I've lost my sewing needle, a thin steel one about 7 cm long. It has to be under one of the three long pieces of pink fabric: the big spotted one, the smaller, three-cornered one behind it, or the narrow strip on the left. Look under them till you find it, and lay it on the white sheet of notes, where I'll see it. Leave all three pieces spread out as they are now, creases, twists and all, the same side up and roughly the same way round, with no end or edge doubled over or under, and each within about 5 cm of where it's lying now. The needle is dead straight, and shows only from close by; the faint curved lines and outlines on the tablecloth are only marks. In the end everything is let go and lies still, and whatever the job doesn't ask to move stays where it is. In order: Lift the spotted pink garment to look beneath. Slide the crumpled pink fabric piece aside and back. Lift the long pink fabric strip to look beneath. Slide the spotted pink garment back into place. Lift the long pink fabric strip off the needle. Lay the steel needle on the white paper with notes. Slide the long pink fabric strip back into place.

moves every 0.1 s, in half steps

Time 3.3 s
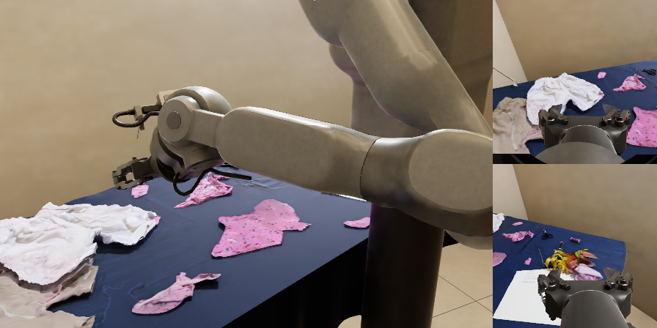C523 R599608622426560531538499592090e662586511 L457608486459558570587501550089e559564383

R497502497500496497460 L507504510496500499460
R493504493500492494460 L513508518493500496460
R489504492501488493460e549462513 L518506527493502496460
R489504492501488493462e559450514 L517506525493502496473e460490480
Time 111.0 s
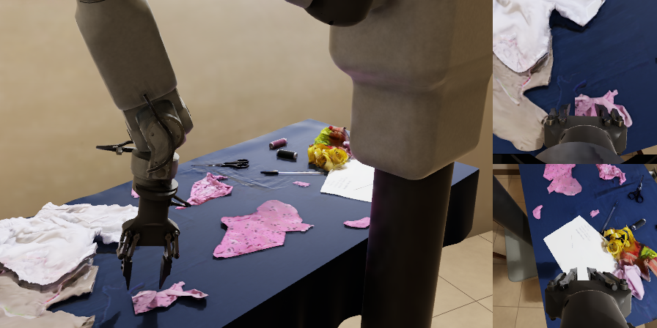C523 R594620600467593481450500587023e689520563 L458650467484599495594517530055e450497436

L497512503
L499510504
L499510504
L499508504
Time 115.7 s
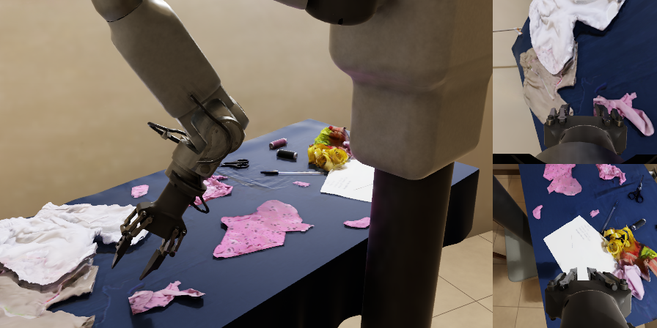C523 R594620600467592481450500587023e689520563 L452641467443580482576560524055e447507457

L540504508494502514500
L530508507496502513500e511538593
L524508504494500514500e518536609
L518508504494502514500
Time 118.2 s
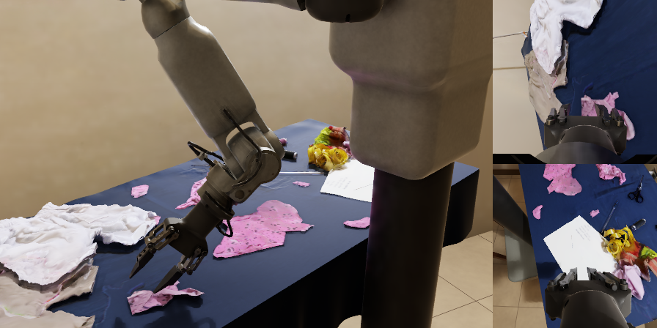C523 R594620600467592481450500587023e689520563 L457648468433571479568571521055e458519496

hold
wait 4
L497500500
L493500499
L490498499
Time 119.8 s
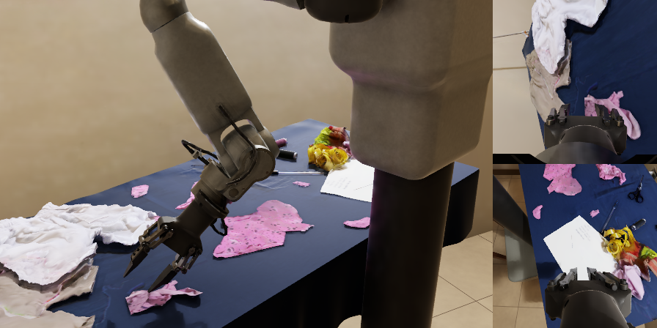C523 R594620600467592481450500587023e689520563 L455647467433571479568571521055e458516496

hold
L504498501501500501500
L507498504
L511502503
L511504503
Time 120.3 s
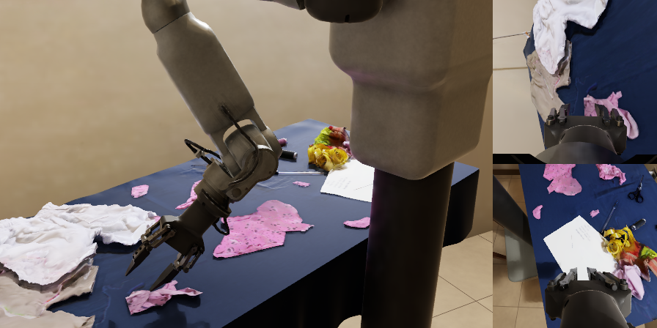C523 R594620600467592481450500587023e689520563 L456647468432570479567571521055e458517497

L510508501
L506506503
L501504501
L500504503
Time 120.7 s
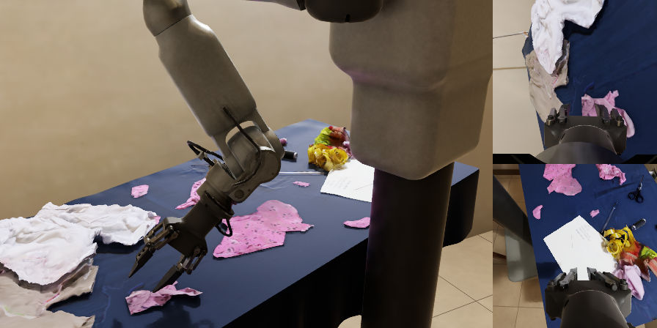C523 R594620600467592481450500587023e689520563 L457647468432571479567571521055e458518497

L500506503
L500506503
L501506501
L501504501
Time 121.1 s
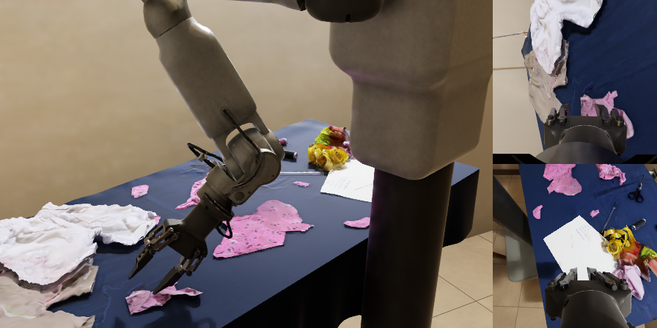C523 R594620600467592481450500587023e689520563 L457648468432571479567571521055e459519497

L500504500
L499506501
L500506503
L501506501
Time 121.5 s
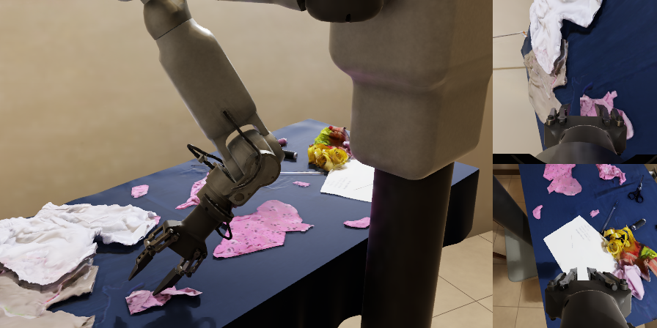C523 R594620600467592481450500587023e689520563 L457649468432570479567571521055e459520497

L500500500
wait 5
L500498503
L496498501
L493500499
L492500497
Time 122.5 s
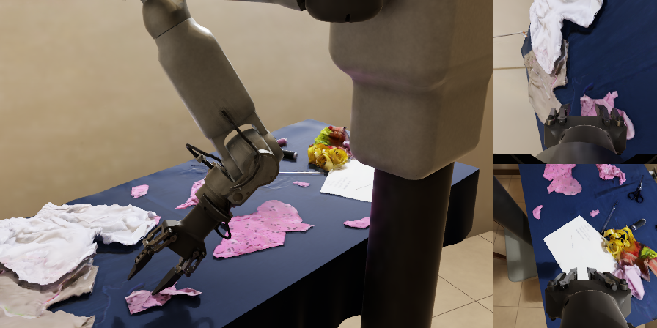C523 R594620600467592481450500587023e689520563 L456649468432571479568571521055e458519497

L490500499
L490500499
L489498500
L490496499
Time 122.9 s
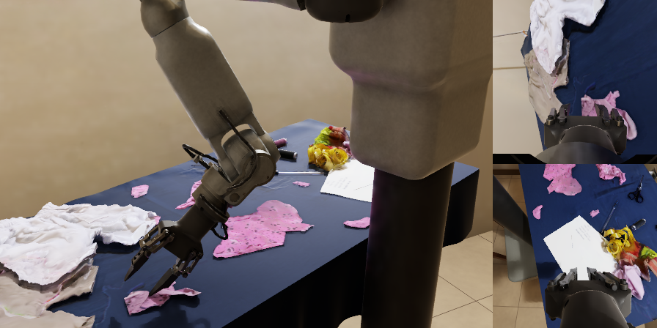C523 R594620600467592481450500587023e689520563 L455649467433571479568571521055e458518496

L489494500
L490492499
L493490499
L494490497
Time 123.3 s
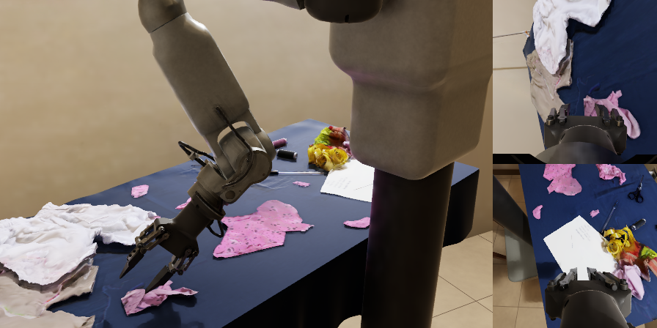C523 R594620600467592481450500587023e689520563 L453647467432571479567571521055e458516495

L494492497
L496494499
hold
hold
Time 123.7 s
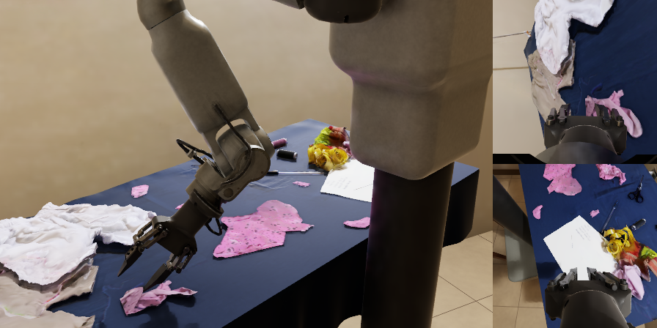C523 R594620600467592481450500587023e689520563 L452646467432571479567571521055e457515495

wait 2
L497494497
L493490496
L489486494
L487484496
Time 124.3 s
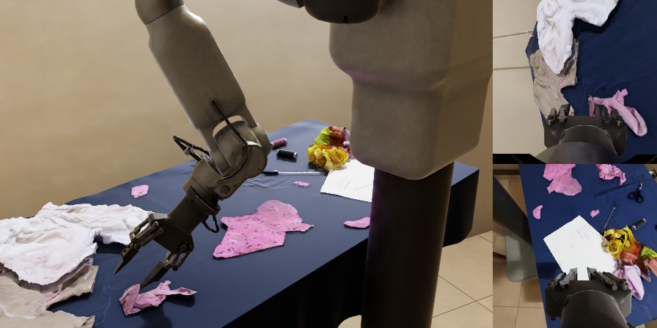C523 R594620600467592481450500587023e689520563 L451644466432571479567571521055e457512494

L486484497
L484486496
L483488494
L482488493
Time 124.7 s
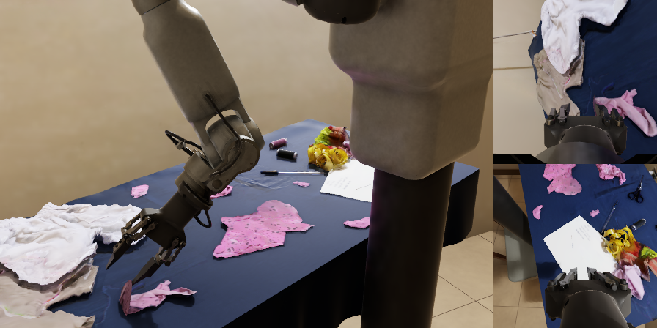C523 R594620600467592481450500587023e689520563 L448641465432571479568571521055e456508492

L480490494
L479492493
L477496494
L475496494e490488476
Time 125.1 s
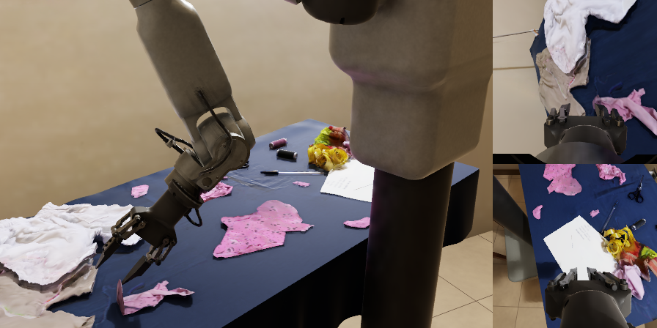C523 R594620600467592481450500587023e689520563 L444640464433571479568570521055e456505490

L472498494e489490472
L472500492
L482500496
L483500497
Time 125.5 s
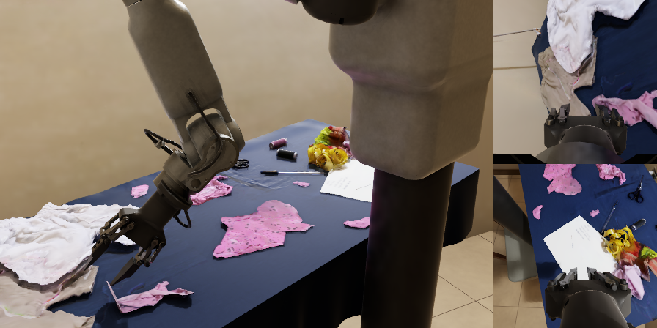C523 R594620600467592481450500587023e689520563 L440640462433571479568571521055e454504485

L482500499
L480500497e490496470
L487500499e487500467
L490502499
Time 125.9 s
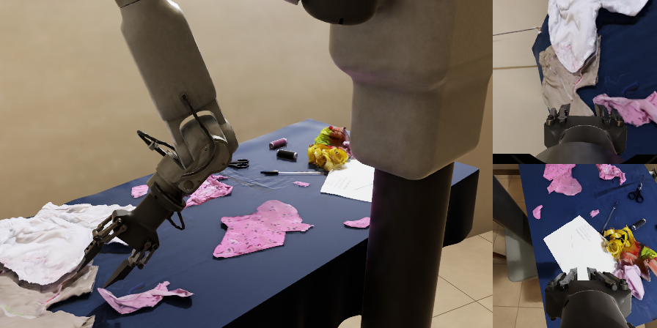C523 R594620600467592481450500587023e689520563 L437640461433571479568571521055e453503482

L487502501
L486502500
L484500499
L489500500e492500472
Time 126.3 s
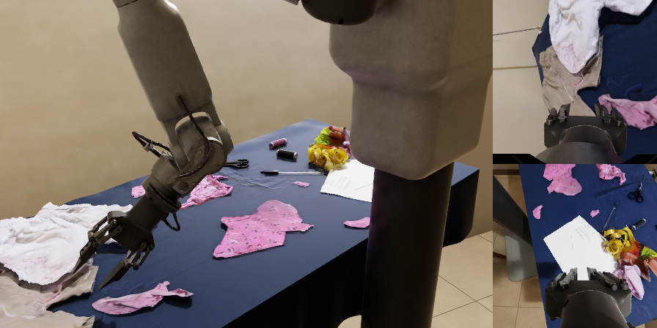C523 R594620600467592481450500587023e689520563 L435641461432571479568571521055e452503480

L492500500e492502475
hold
L499500504
L499500504
L499500504
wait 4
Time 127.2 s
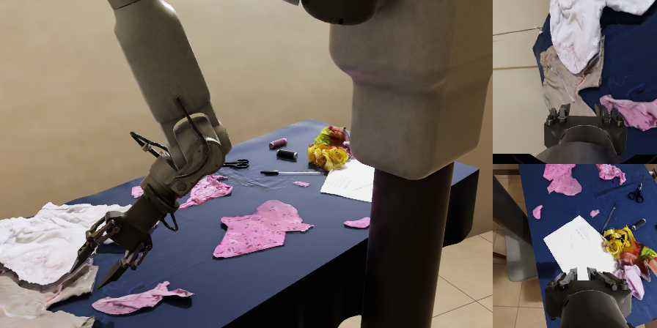C523 R594620600467592481450500587023e689520563 L435641461432571479567571521055e451502477

L511504503501502484470
L524506504506506469470
L524500501508506466480
L527502499506504466495e499446417
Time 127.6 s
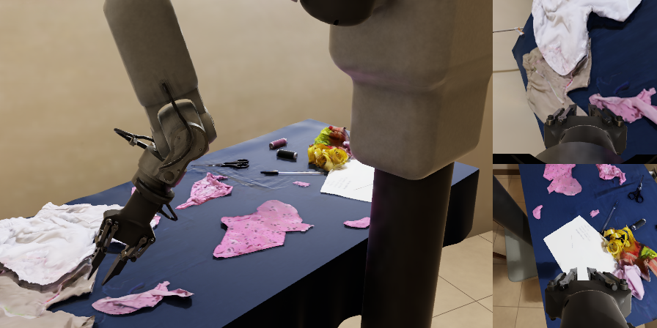C523 R594620600467592481450500587023e689520563 L439643463448584485582554520026e452494470

L525502500506504466500e500454409
L525502503508504466500
L521502501510504467500
L520502500507504467500e507476428
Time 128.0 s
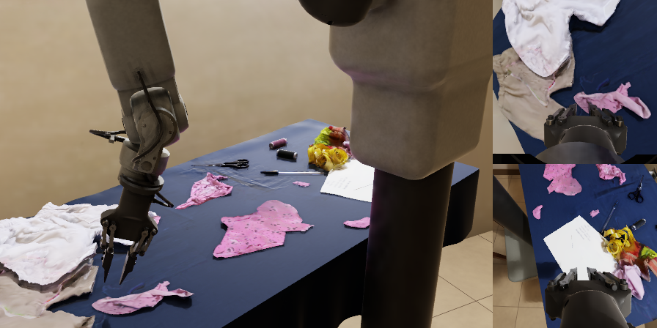C523 R594620600467592481450500587023e689520563 L446644464472596492594529519026e452486456

L518502499507504467500e506486421
L518504504510504467500
L516508501507504470500
L513512499506504475500e499518451
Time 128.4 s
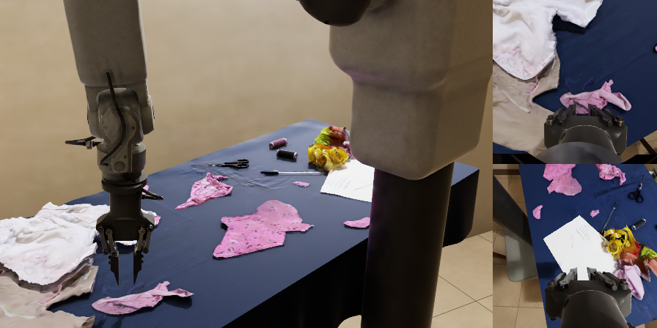C523 R594620600467592481450500587023e689520563 L452645465496600498599504515026e453484445

L503510497503502486500e499522442
L499510501
L499512504
L504516499e496524473
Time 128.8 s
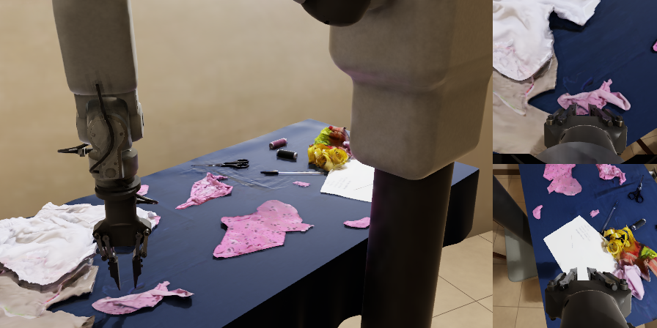C523 R594620600467592481450500587023e689520563 L452648464499600499599501515026e452488439

L501514499e497526466
L501512501
L501512501
L503512497
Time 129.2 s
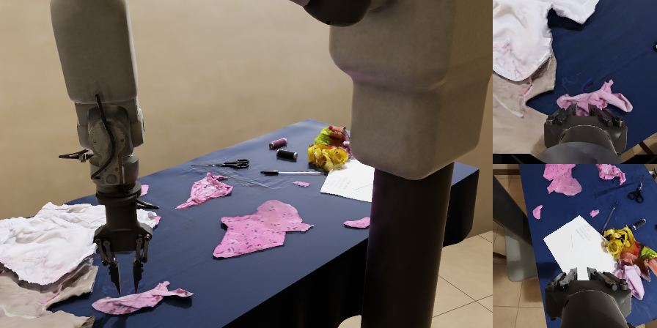C523 R594620600467592481450500587023e689520563 L452650465499600500599501515026e452492435

L503508497e499514484
L501504499e500510483
hold
hold
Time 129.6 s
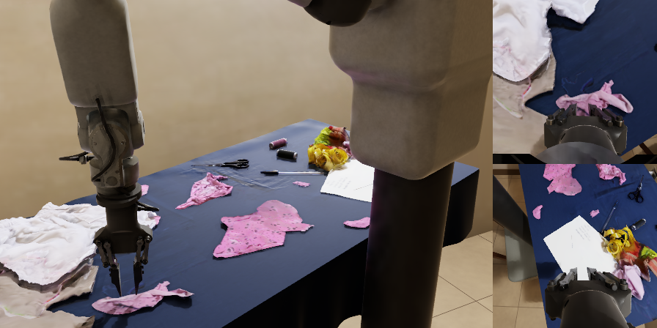C523 R594620600467592481450500587023e689520563 L452651465499600500599501515026e452493434

L503502497
L503502497
hold
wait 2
L500504500
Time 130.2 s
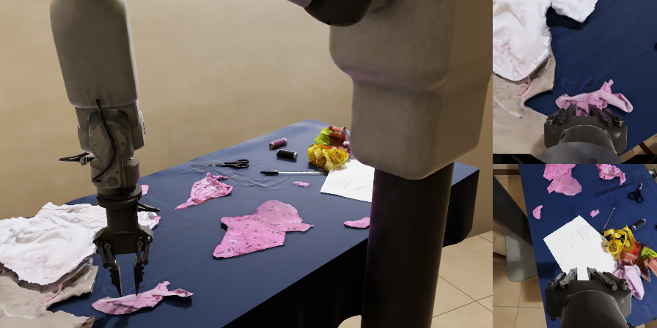C523 R594620600467592481450500587023e689520563 L452651465500600499599500515026e452494434

L500510500
L499508499
L500508500
L499510501
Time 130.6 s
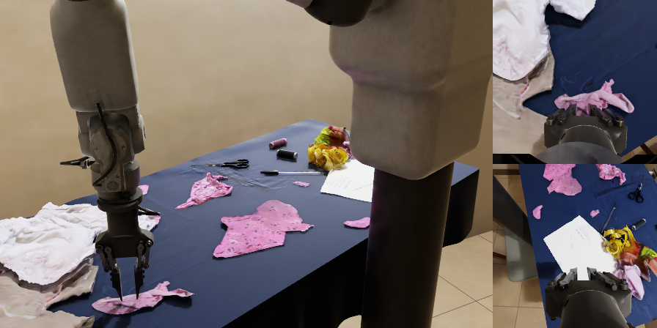C523 R594620600467592481450500587023e689520563 L452653464500600499599500515026e451495434

L499508501
L499508501e499510490
L499510501e499512490
L500500500
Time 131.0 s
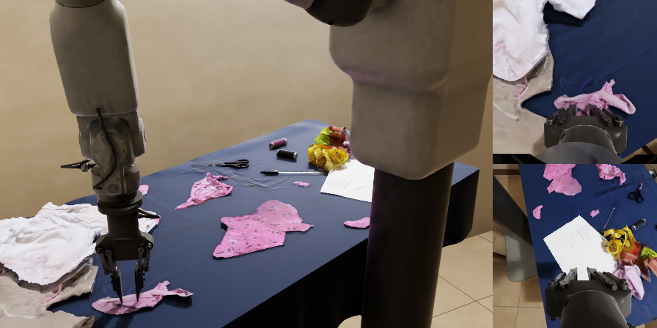C523 R594620600467592481450500587023e689520563 L452654464500600499599500515026e451497433

L500500500
L500498500
hold
L500496500
